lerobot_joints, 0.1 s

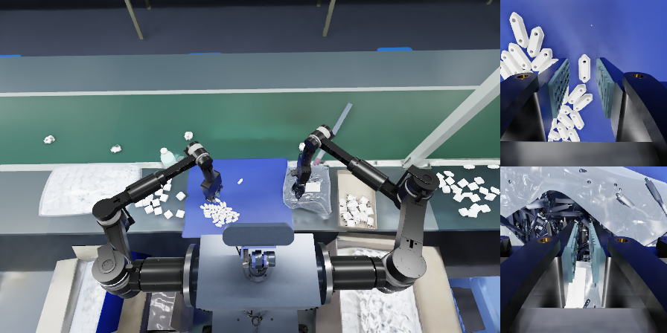R joints -7 65 -67 85 85 -49, 473 -218 58, 0 0 -100, 100 3 0, 10. L joints 9 63 -79 97 -84 68, 413 187 33, 0 0 -100, 86 -50 0, 26. Camera -124 12 1325, 48 0 -88, -1 -100 -1
{"right_j1.pos": -7.5, "right_j2.pos": 65.3, "right_j3.pos": -67.0, "right_j4.pos": 84.8, "right_j5.pos": 84.6, "right_j6.pos": -49.4, "right_grip.pos": 12, "left_j1.pos": 9.4, "left_j2.pos": 63.2, "left_j3.pos": -79.0, "left_j4.pos": 97.4, "left_j5.pos": -84.3, "left_j6.pos": 67.6, "left_grip.pos": 31}

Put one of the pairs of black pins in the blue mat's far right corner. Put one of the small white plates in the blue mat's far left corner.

{"right_j1.pos": -9.0, "right_j2.pos": 65.6, "right_j3.pos": -66.3, "right_j4.pos": 83.8, "right_j5.pos": 83.5, "right_j6.pos": -49.6, "right_grip.pos": 14, "left_j1.pos": 10.5, "left_j2.pos": 63.8, "left_j3.pos": -78.2, "left_j4.pos": 98.2, "left_j5.pos": -83.6, "left_j6.pos": 67.6, "left_grip.pos": 31}
